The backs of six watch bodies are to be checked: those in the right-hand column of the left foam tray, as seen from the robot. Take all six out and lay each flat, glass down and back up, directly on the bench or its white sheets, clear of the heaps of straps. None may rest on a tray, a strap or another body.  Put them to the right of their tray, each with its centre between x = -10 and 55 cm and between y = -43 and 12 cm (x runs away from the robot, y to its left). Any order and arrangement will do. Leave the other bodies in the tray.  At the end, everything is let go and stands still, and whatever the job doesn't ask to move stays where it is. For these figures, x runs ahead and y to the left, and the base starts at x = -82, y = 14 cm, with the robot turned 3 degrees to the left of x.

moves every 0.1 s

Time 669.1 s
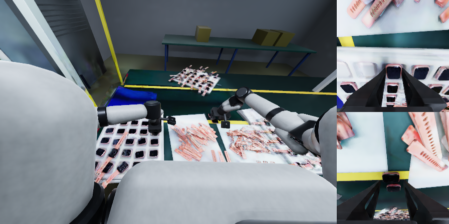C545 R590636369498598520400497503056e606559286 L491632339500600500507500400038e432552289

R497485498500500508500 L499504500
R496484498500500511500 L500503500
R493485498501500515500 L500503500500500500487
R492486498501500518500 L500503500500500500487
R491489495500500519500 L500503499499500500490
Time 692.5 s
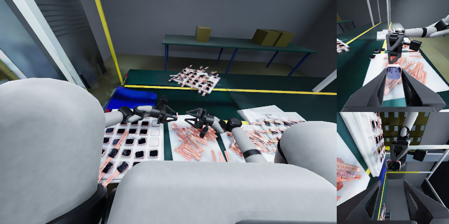C545 R532607350403501524499400502056e592595265 L521606347597525499499499400036e426557281

R494492501 L505498503500501493490
R494492501 L505498503500501491490
R493492501 L505499503500501490490e508522498
R493493501 L505500502500501490490
R493493501 L504500501500501492490
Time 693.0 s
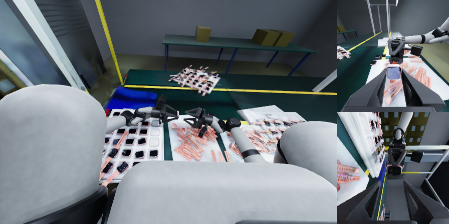C545 R531607350403501524499400502056e591596265 L523605349599511498498500400036e429565281

R493493501 L504500501500501492490
R492494501 L504497503500501491490
R493493501 L504498502500501494490
R495493501 L503500499
R497493501
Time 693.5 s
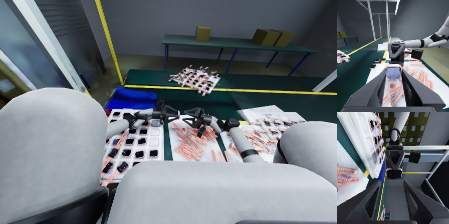C545 R529607350403501524499400502056e590596265 L524605350600501497497500400036e432570281

R497493501
R497493501
R498495501
R499497500
hold
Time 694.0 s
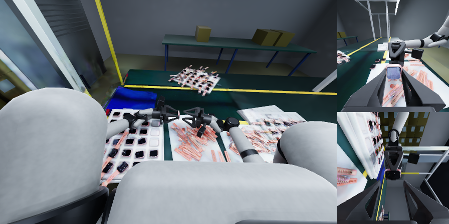C545 R529606350403500524500400501056e590596265 L524605350600501497497500400036e432570281

hold
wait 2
R494500501
R488500501
R489499501
R491499500
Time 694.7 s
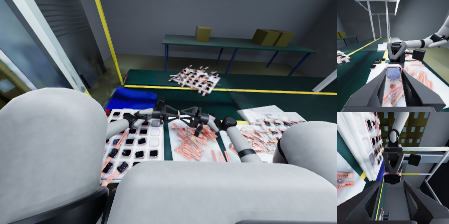C545 R525605351403500523500400501056e589597265 L524605350600501497497500400036e432570281

R490501501
R489500500
R491501500
R496502500
R497502499
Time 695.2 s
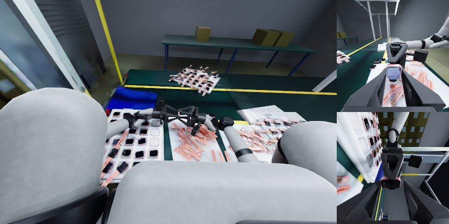C545 R521605351403500523500400501056e587597266 L524605350600501496496500400036e432570281

R499502500
R499502500
R500502500500500500477
R500503499500500500477
R500502499500500500487
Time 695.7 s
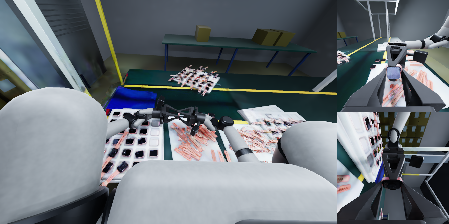C545 R521605351403501523499400500043e587597266 L524604350600500496496500400036e433570281

R501500500500500501491
R501500500500500501491
R501500500500500501491
L500501500500500500515
L500501501500500500515
L499501501500500500512
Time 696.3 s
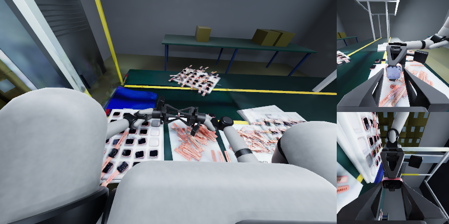C545 R521604351403500524500400500043e587597266 L524604350600500496496500400049e432570281

hold
R504502500 L494501500
R508502500 L490501500
R511502503500500495490 L488501497500499504500
R514503507500500492490 L486502493500499508500
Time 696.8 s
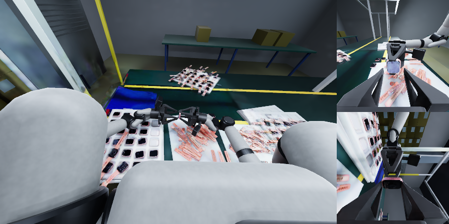C545 R523604351403502523498400500043e589596266 L521605349600503497497499400050e431568280

R511504508500500492490 L490500493500499507500
R511504509500501490490 L491500493500500510500
R511507509499501486490 L490502491500499514500
R511507509500500485490e520482509 L489500491500499514500
R510505510500500486490e517482511 L488499492501499513500
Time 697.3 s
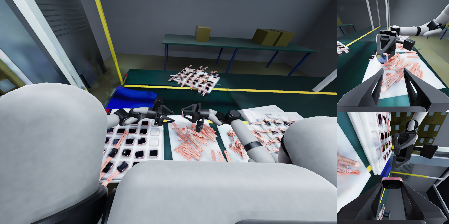C545 R527606355405518523481402501043e595591269 L518605345598519498498498400050e424558278

R511507510500500486490 L489501490500499514500
R512508511500500485490 L489501489500499514500
R507505507500500491490 L492499495501500509500
R508506508500501491490 L492499495501500509500
R509509509499500489490 L491502490500499511500
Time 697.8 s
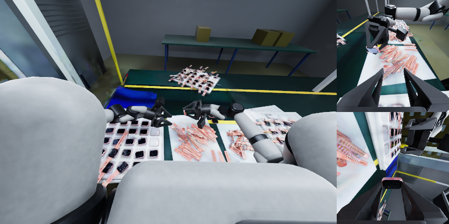C545 R531608359410537523462408500043e599585274 L513606340592539498499497400050e420548276

R511512510499500486490 L490500488500499513500
R509505510500500490490 L491499494501499510500
R508507508500500490490 L492499493501499509500
R510512509499501488490 L491502490500499511500
R511512510499501487490 L490502487500500512500
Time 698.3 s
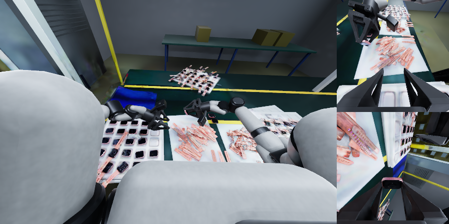C545 R535611364418553522446416501043e600579278 L510607334584555498500496400050e418539273

R510508511500501489490 L491499493501499510500
R510509510500500489490 L492499492501499510500
R510512510499500488490 L491501490501499511500
R511512512499500487490 L491501488500500512500
R507508510500500489490 L491500491501499510500
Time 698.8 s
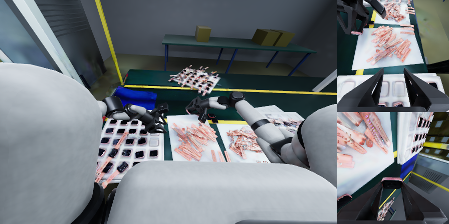C545 R539615369429567523432427502043e600574284 L506608329573568499502496400050e417532271

R507508509501500489490 L492500491501499510500
R508511509500500488490 L491501490500499511500
R509512511499500488490 L491501489501500512500
R508508510500500490490 L492499492501500510500
R507508509500500489490 L492500491501499510500
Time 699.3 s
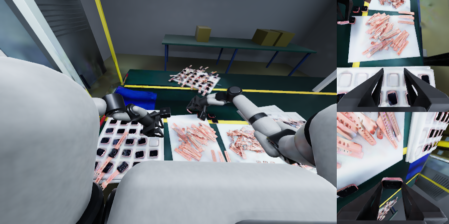C545 R542618373441578523421439502043e598571288 L502609323560580499503496400050e417527269

R508511509500500487490 L491501490501499511500
R509512510500500487490 L492502487501499512500
R507508509500500490490 L494500492501499509500
R507509508500500489490 L494500492501500510500e506488503
R508511509500500487490 L493502490501500512500e507487505
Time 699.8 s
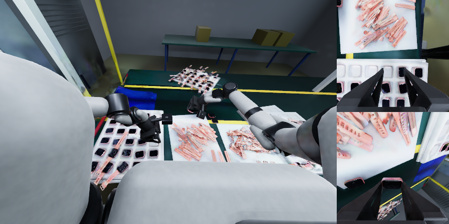C545 R546623378457587522411455503043e595567293 L498611316544590499505496400050e419523269

R508512510500500486490 L494500492501500513500
R505508507500500490490 L496498498502500508500
R505508507500500490490 L499500493501501508500
R508511508499500487490 L495503488500500512500
R508513509499500485490 L496503488501500513500e511494515
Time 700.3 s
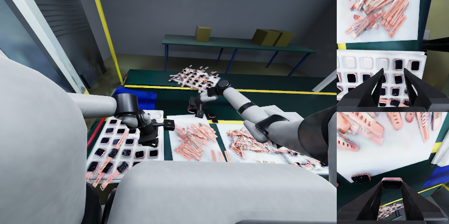C545 R549627381475594521404473503043e589564298 L495613311525597499507497400050e421522273

R505511508500500485490 L497503490501500513500e514494519
R505511507500500484490 L495504493501500515500
R506511506500500486490 L495504497501500513500
R505510506500500489490 L499506495500500509500
R504510505500500491490 L497509496500500508500
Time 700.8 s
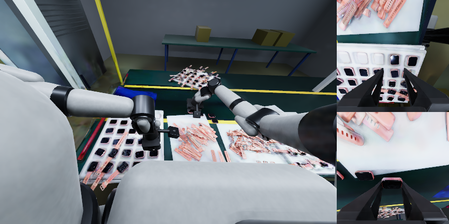C545 R550632384493598520400493502043e583562302 L493614308506600500507500400050e427523281

R504510503500500492490 L497511495500500507500e512503515
R503510502500500495490 L499510497500500504500e510498510
R504509501 L500507502
R502509501 L503505506
R502508500 L501505503
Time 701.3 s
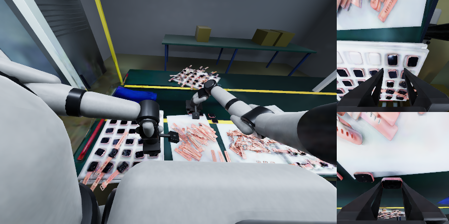C545 R551636385500598520400499502043e579562303 L492619306499600499508499400050e430524285

R502507500 L502506502
R502506501 L501507502
R502507500 L501507501e504497503
R502506500 L501506501e504496503
R503506500 L501503503
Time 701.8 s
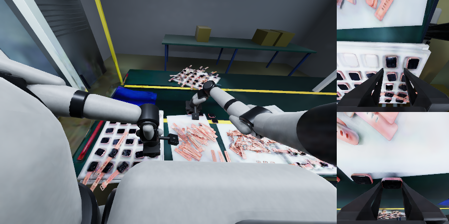C545 R551638385500598520400499502043e578562303 L492622305499600498508499400050e431525286

R503506500 L502503505
R502506499 L501505503
R502506499 L501505502
R502506500 L502506501
R502505500 L502505502
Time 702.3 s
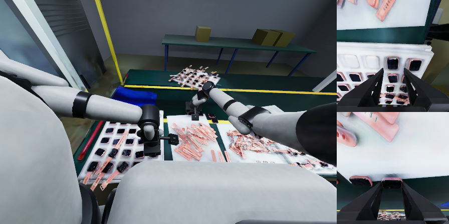C545 R551639385500598520400500502043e578563304 L492624306499600499508499400050e432526287

R502504500 L501505502
R502504500 L501505502
R502504500 L501505502
R503504500 L501503501
R503503500 L501502501e502497501
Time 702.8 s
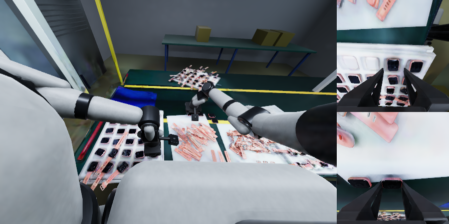C545 R551640385500598520400499502043e577563304 L492625306500600499508499400050e432527288

R503503500 L501502501e502496501
R502503500 L500500502
R502503500 L501499503
R503502500 L501500502
R502502500
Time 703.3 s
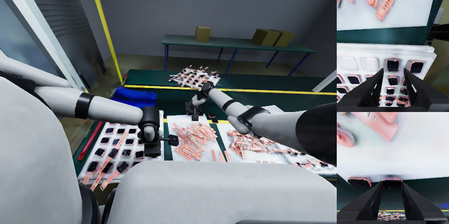C545 R551640385500598520400500502043e577563304 L492625306500600500508500400050e433526288

R502502499
R502502499
R501502499
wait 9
R500502500500500500515 L499505499
R500502500500500500515 L499510499
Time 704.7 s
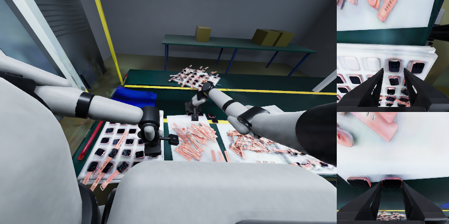C545 R550640385500598521400500502049e577563304 L492626307500600500508500400050e433526288

R500501500500500500512 L498512498
L500511496
R501498500 L500509498
R501495500 L500508499
R501490500 L500507498499500500489
